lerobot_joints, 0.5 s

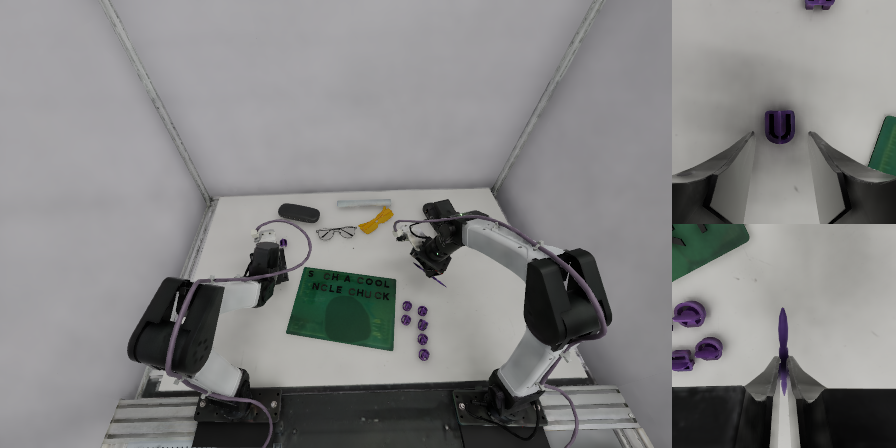R joints 17 101 72 -48 -12 -40, 329 -194 79, 17 27 -95, 84 -54 0, 6. L joints -12 90 32 18 -17 -15, 360 272 35, 76 14 -64, 19 -98 1, 45. Camera -115 52 825, 64 3 -76, 1 -100 -3
{"right_j1.pos": 16.6, "right_j2.pos": 100.7, "right_j3.pos": 72.2, "right_j4.pos": -48.0, "right_j5.pos": -12.5, "right_j6.pos": -40.0, "right_grip.pos": 7, "left_j1.pos": -12.2, "left_j2.pos": 90.1, "left_j3.pos": 32.1, "left_j4.pos": 18.3, "left_j5.pos": -17.0, "left_j6.pos": -15.2, "left_grip.pos": 49}

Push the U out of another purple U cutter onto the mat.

{"right_j1.pos": 9.2, "right_j2.pos": 89.7, "right_j3.pos": 56.8, "right_j4.pos": -22.4, "right_j5.pos": -35.3, "right_j6.pos": -37.2, "right_grip.pos": 0, "left_j1.pos": -12.2, "left_j2.pos": 90.1, "left_j3.pos": 32.1, "left_j4.pos": 18.3, "left_j5.pos": -17.0, "left_j6.pos": -15.2, "left_grip.pos": 51}
